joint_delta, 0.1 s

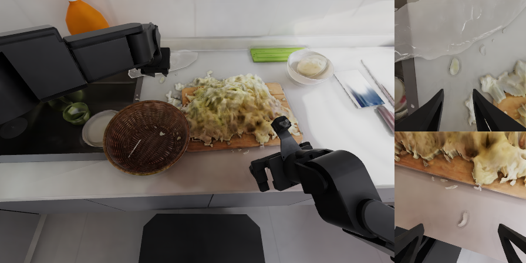R joints -7 40 53 -136 -16 -44 84, 369 -159 62, 41 15 -90, 35 -94 0, 99. L joints 67 -26 -83 75 84 48 -56, 688 156 61, 31 -3 -95, 0 -100 3, 39. Torso joints 67. Base. Camera 219 25 483, 50 0 -87, 1 -100 0

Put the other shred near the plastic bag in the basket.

L493519505451502490510502
